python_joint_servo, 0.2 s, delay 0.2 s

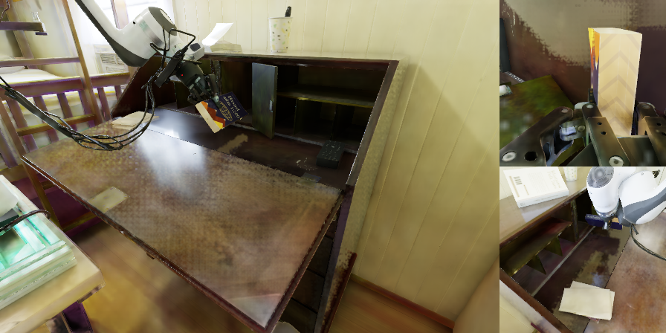R joints 29 26 -33 -119 -45 140 29, 600 -139 85, 10 -65 -76, -9 75 -65, 28. Camera -6 -693 294, 73 50 -47, 56 -83 0
arm.servo_j([0.508, 0.448, -0.575, -2.076, -0.783, 2.439, 0.499])
arm.gripper.move(0.028)

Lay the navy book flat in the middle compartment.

arm.servo_j([0.475, 0.558, -0.543, -1.930, -0.694, 2.368, 0.453])
arm.gripper.move(0.000)
